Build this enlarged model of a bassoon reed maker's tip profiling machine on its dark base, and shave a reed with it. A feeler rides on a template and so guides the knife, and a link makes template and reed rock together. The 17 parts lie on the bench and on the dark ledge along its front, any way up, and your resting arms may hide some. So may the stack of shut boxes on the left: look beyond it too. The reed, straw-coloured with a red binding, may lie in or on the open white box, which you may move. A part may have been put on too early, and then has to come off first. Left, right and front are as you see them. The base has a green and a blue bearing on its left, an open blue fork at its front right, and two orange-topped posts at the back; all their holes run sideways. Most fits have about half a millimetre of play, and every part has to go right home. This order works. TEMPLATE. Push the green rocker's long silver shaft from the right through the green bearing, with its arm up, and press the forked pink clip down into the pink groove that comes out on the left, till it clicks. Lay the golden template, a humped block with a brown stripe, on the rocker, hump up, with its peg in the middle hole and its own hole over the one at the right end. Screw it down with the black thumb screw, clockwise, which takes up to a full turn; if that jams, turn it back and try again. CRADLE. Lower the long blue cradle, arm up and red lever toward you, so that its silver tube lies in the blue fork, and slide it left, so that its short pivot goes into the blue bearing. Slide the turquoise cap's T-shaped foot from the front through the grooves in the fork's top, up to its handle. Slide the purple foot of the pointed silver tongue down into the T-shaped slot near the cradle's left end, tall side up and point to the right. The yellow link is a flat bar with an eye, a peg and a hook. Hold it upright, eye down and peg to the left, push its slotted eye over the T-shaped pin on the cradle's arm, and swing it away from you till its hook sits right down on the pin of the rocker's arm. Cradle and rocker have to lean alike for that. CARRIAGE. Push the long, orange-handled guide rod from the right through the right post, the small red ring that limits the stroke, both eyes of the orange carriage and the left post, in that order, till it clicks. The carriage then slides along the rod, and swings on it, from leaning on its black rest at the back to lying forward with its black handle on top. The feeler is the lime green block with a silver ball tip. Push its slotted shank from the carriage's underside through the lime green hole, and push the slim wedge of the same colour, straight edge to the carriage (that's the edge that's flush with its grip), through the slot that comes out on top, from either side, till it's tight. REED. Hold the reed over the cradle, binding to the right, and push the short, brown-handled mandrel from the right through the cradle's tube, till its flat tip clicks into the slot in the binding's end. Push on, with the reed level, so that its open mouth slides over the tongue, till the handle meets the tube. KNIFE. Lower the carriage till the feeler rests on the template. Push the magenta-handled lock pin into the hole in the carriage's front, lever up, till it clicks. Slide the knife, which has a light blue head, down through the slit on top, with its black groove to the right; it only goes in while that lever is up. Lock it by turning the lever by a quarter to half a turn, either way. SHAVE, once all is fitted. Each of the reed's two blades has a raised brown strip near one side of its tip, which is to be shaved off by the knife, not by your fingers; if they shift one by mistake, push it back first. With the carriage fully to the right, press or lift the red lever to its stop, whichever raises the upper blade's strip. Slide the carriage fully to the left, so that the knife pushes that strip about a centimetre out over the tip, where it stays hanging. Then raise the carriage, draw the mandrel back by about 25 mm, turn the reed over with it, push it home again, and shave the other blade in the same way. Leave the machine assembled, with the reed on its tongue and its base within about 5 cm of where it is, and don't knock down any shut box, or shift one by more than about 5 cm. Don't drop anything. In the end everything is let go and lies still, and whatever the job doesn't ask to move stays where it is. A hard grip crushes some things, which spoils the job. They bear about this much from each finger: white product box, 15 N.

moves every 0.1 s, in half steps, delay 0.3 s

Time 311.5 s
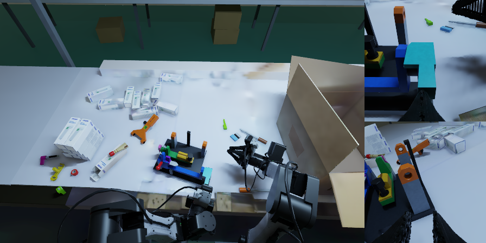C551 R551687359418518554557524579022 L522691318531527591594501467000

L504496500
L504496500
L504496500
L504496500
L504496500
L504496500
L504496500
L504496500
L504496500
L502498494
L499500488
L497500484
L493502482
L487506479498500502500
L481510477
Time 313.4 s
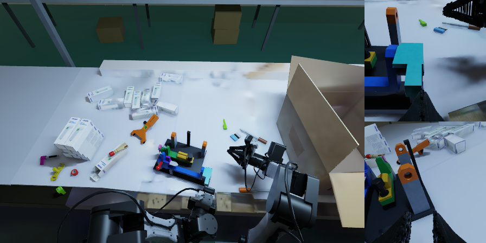C551 R551687359418518554557524579022 L524690316535527590594497465000

L472510495500494510500
L472510495500494510500
L472508495502494508500
L476506497502496506500
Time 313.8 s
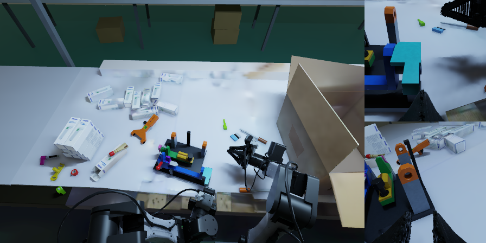C551 R551687359418518554557524579022 L524690315535527590593497464000

L480508499502496506500
L488506501
L496502500
hold
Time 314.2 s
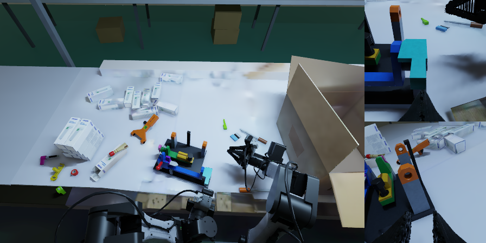C551 R551687359418518554557524579022 L522690315533527590594499466000

hold
hold
L493480488498498500500
L485460475
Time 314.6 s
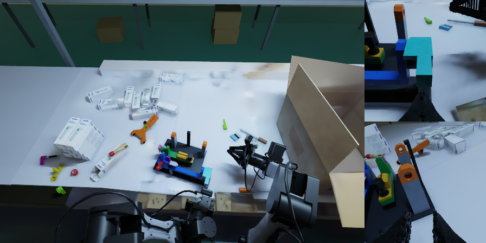C551 R551687359418518554557524579022 L521691315531527591594501467000

L472450503498488500500
L464456542498478500500
L469476556498476504500
L467480566498474506514
L467476568498476504507
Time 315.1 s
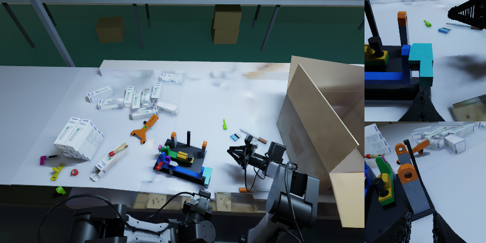C551 R551687359418518554557524579022 L518685313531527591595499468000

L468470574498474500500
L464466574500476498500
L462468574498476498500
L460470574498478498500
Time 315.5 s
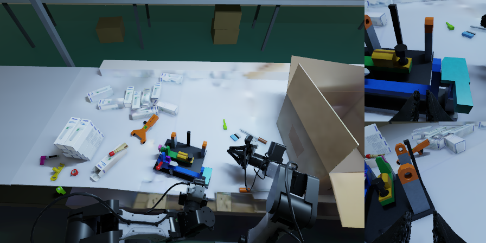C551 R551687359418518554557524579022 L511683323517529594598503482007

L477474557498486498500
L477476553498488498505
L471476557496486498505
L459470570496482498500
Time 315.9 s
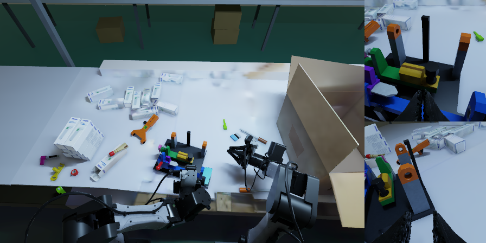C551 R551687359418518554557524579022 L502680334501529596600502498004

L473472555498488498500
L470476550498490498505
L464478550496490500500
L449474563496484498500
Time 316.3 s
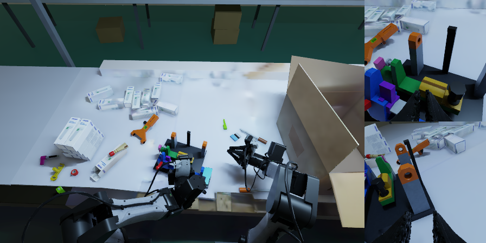C551 R551687359418518554557524579022 L495678343490530595599502510008

L466472550498490498500
L466474546498490498500
L458476546496490498500
L441474555496484498500
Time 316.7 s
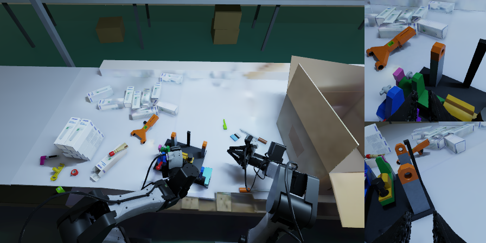C551 R551687359418518554557524579022 L486677350479531593598503521012

L456474544498490498500
L458476538498490498506
L452476538498490498506
L434474545498484498500
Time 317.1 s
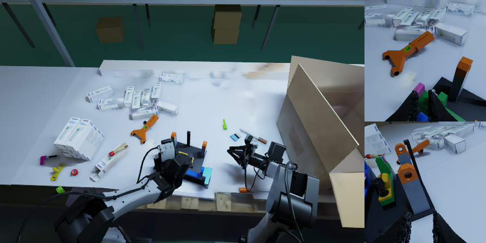C551 R551687359418518554557524579022 L476675356469532590595503531012

L452474538498490496500
L452474532498490496500
L445476531498490496500
L428476534498484496500
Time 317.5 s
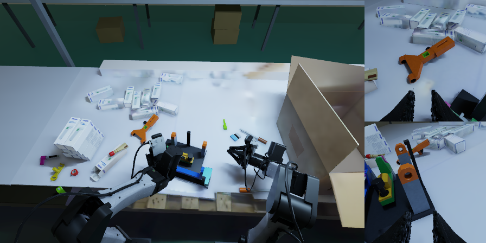C551 R551687359418518554557524579022 L465674361460533586591504541018

L447478529498490498500
L449478525498490498506
L443480523498488496506
L425478524498484496500
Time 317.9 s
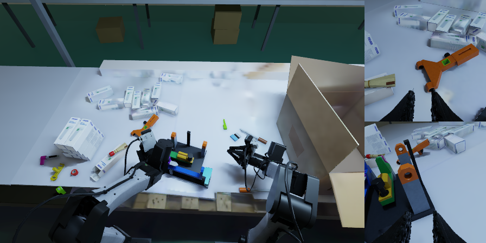C551 R551687359418518554557524579022 L454673363451534580586504551018

L443476521500488496500
L445478517500490496500
L441478513500488496500
L420478512500484494500
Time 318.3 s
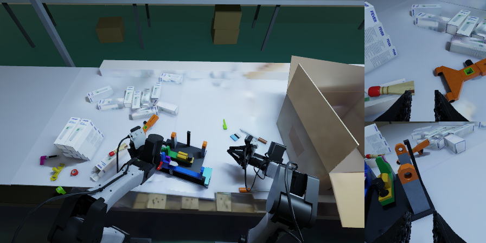C551 R551687359418518554557524579022 L442673365443536574580506560023

L441478513500488496500
L442478509500488494506
L440480505500488494506
L426482502500484494500
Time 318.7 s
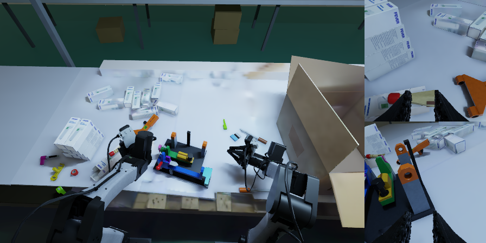C551 R551687359418518554557524579022 L430673364435537566573506568023

L440482503502488494500
L454482504502490494500
L462480506504492494500
L462480504504492494500
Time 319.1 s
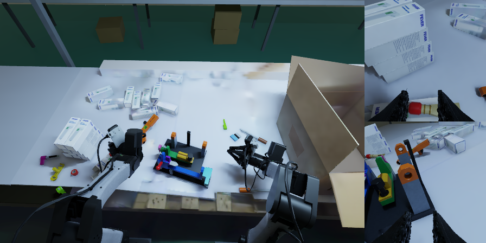C551 R551687359418518554557524579022 L419673362429539558566508575029

L464480504504494494500
L472480505506496494500
L478480509506498494500
L481480511506498494500
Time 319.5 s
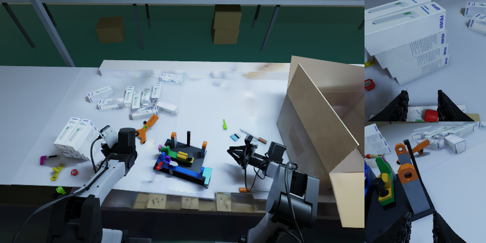C551 R551687359418518554557524579022 L412673360425540552560509579029

L483482511506498496500
L481480511506498496500
L481480511508498496500
L485480513508498496500
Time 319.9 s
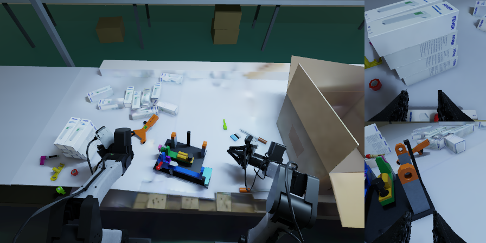C551 R551687359418518554557524579022 L408673359424541549558509581029

L491480514508500496500
L497480516508502496500
L497480516508502496500
L497480516508502496500
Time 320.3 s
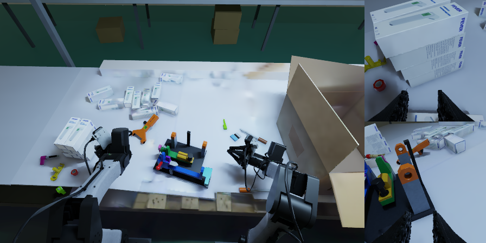C551 R551687359418518554557524579022 L406673358422541547556509583029

L497480516508502496500
L499482514506502496500
L498490510
L500498506
hold
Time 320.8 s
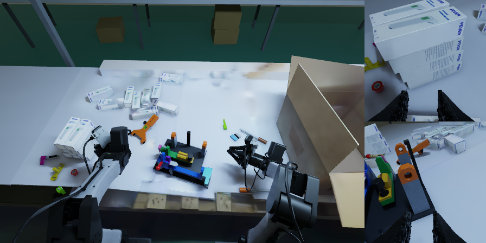C551 R551687359418518554557524579022 L406671359423541548556507583029

L473504487498492498506
L445506475496484498506
L436506469496480498500
L434506465496480498500
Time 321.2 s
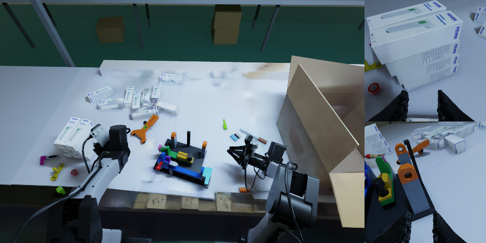C551 R551687359418518554557524579022 L405671360424542549556505583030

L436506465498480496500
L434508461498478496500
L434510461498478496500
L442512463498480496505
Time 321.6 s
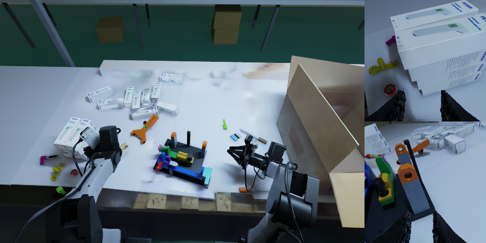C551 R551687359418518554557524579022 L395672355419544540547506588035

L444514467498482496505
L448520468498484494500
L448524468496484494500
L449530472496486494500
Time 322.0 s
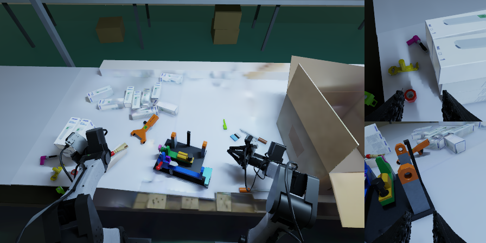C551 R551687359418518554557524579022 L383673348416545528535506594038

L449538474496486494500
L451548480496488494505
L451552484498490494505
L454558496500494496500
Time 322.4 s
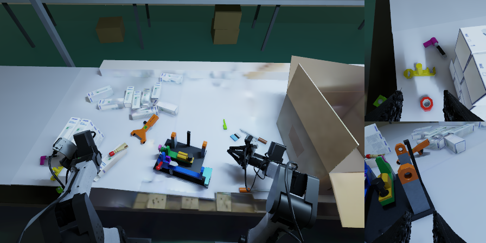C551 R551687359418518554557524579022 L374674341414547520525505597039

L456566504502498496500
L467576518
L475584523500508498500
L481588525500512500500
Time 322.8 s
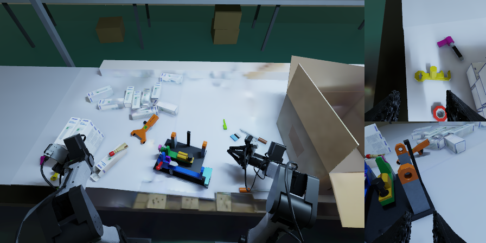C551 R551687359418518554557524579022 L366679337414550513518504598044

L481586523502512500500
L487560519502510502500
L485552519502510502500
L487548515502508504500
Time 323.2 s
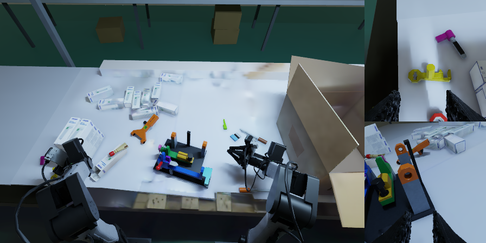C551 R551687359418518554557524579022 L361689340416552515519502598044

L487556511500508502500
L492554504496506500500
L492546504496506500500
L490538502496506502500
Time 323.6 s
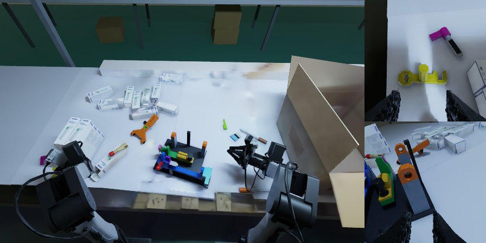C551 R551687359418518554557524579022 L358695343416551519521498598044

L490540502496504502500
L488538501494504500500
L490538502494504500500
L488534505496504500500
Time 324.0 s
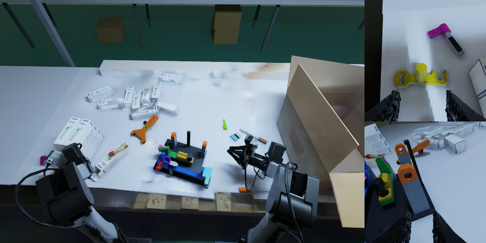C551 R551687359418518554557524579022 L356698343416551521523498597044

L488528507
L492522508
L494516508
L494512508498504504500
